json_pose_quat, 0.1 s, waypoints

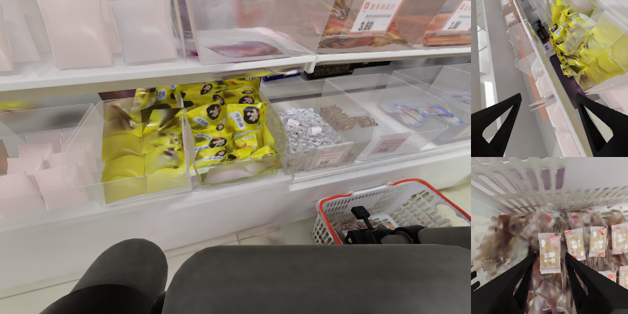R 308 -392 106, 32 4 -95, 13 -99 0, 53. L 188 353 692, 86 -50 -10, 15 44 -89, 89. Base. Camera 65 59 813, 70 0 -72, 0 -100 0
{"right": {"position": [0.308, -0.392, 0.106], "rotation": [0.010, -0.984, -0.066, -0.165], "gripper": 0.053}, "left": {"position": [0.188, 0.353, 0.692], "rotation": [0.460, -0.208, 0.712, -0.488], "gripper": 0.089}, "base": [0.000, 0.000, 0.000]}

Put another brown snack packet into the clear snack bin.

{"right": {"position": [0.308, -0.391, 0.101], "gripper": 0.041}, "left": {"position": [0.188, 0.353, 0.693], "rotation": [0.462, -0.205, 0.713, -0.486]}, "base": [0.000, 0.000, 0.001]}
